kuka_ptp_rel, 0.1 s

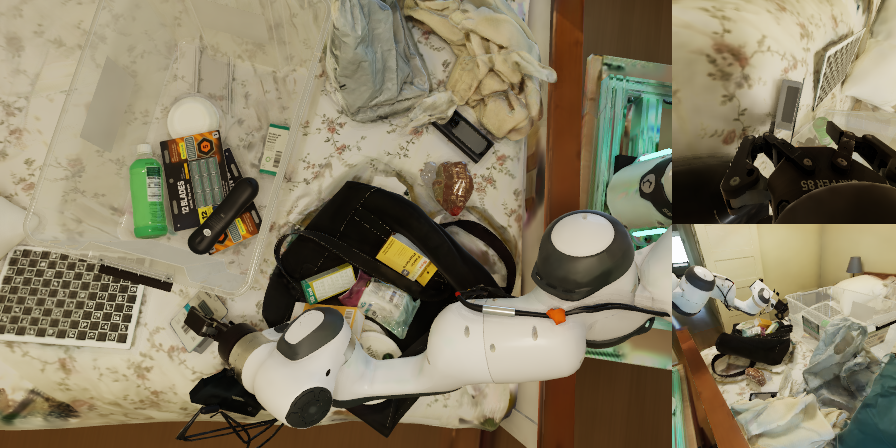R joints 50 86 -44 -49 8 149 155, 812 364 80, 65 -22 -73, 69 -24 68, 87. Camera 582 269 1038, 2 -13 -99, -99 -16 0

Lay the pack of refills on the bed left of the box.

PTP_REL {A1 1.78, A2 -1.49, A3 -0.14, A4 -3.42, A5 0.13, A6 1.16, A7 0.04}
GRIP(87.2)
